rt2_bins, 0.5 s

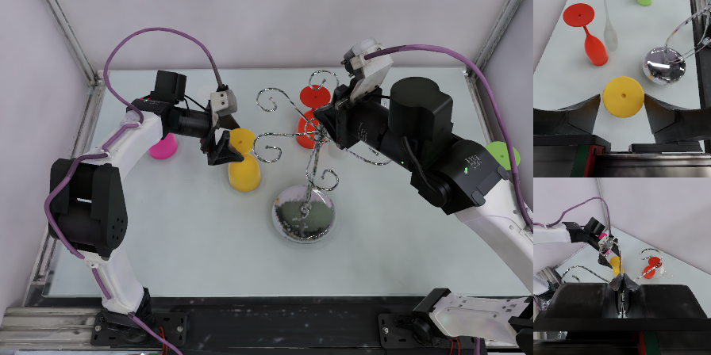R 270 -64 403, 74 64 -21, 64 -77 -8, 4. L 386 99 162, 14 -89 -44, -99 -16 1, 84. Camera -178 5 941, 51 3 -86, 1 -100 -3

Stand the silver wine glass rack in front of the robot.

0 121 141 101 129 122 155 255 128 128 128 128 128 128 0
